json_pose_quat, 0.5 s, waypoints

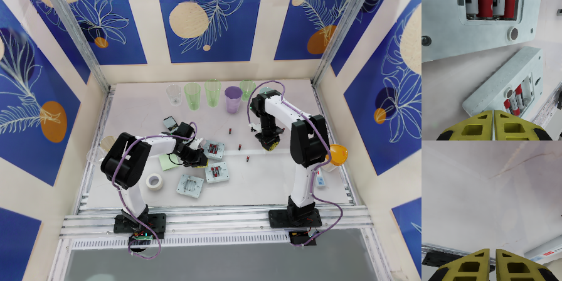R 274 -239 97, -31 -21 -92, 54 -84 1, 4. L 233 43 39, -14 -66 -74, -17 -72 68, 0. Camera -203 24 971, 52 -1 -86, -3 -100 -1
{"right": {"position": [0.274, -0.239, 0.097], "rotation": [0.060, 0.942, 0.272, -0.184], "gripper": 0.004}, "left": {"position": [0.233, 0.043, 0.039], "rotation": [0.361, 0.926, -0.107, -0.035], "gripper": 0.000}}

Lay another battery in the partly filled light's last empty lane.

{"right": {"position": [0.279, -0.320, 0.105], "rotation": [0.088, 0.908, 0.343, -0.223], "gripper": 0.003}, "left": {"position": [0.227, 0.049, 0.031], "rotation": [0.342, 0.933, -0.098, -0.047]}}
